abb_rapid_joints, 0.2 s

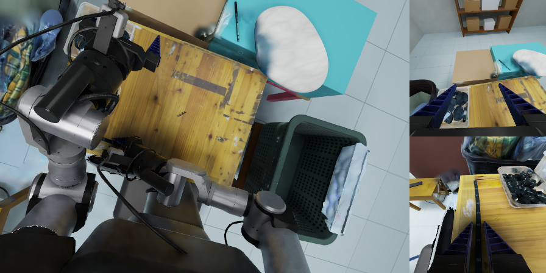R joints -33 -9 86 -85 -13 27 -79, 128 241 13, 6 81 -58, 100 -7 1, 28. L joints -9 9 8 -138 14 82 91, 449 224 263, 83 -11 -54, -14 -99 -1, 103. Camera 284 94 845, -5 -17 -98, 31 -94 15
T_ROB_R: MoveAbsJ [-33.0,-8.9,85.6,-85.2,-13.0,27.2,-79.3], vmax, fine, tool0;
T_ROB_R: g_MoveTo 27.9;
T_ROB_L: MoveAbsJ [-9.0,9.4,7.6,-138.0,14.0,82.4,91.3], vmax, fine, tool0;
T_ROB_L: g_MoveTo 103.4;

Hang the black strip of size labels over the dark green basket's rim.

T_ROB_R: MoveAbsJ [-33.0,-8.4,85.8,-83.8,-13.2,26.3,-79.3], vmax, fine, tool0;
T_ROB_R: g_MoveTo 28.1;
